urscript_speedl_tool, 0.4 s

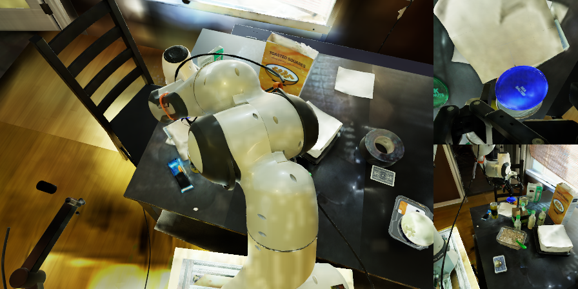R -131 897 616, -4 99 14, -100 -4 -1, 88. Camera 1035, 0 89 46, 100 0 0

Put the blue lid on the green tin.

speedl(in_tool([-0.001, 0.000, -0.001, -0.01, -0.01, 0.00]), a=5)
rq_move(0)
